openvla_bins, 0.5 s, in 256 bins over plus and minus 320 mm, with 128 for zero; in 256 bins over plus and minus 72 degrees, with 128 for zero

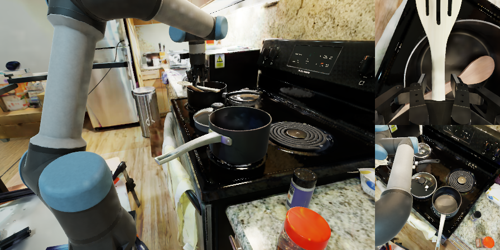R 57 -197 918, 7 89 44, 77 -33 55, 40. Camera 404, -8 -89 -44

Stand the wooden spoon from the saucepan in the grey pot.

128 128 128 128 128 128 0
